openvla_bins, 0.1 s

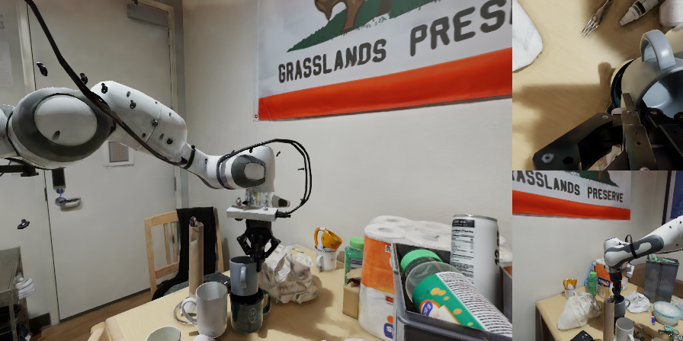R 4 276 720, -3 100 -8, -93 0 36, 5. Camera 545, 0 -99 -12

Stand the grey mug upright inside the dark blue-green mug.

128 128 129 128 128 128 1
